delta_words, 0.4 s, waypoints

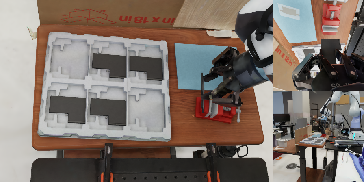R 294 738 344, -40 92 3, -7 0 -100, 43. Camera 851, 15 91 40, 99 -16 0

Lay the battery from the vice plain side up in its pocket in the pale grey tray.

R left 82 down 3 near 25 tipnear 2 ccw 1 tipright 33 close 40
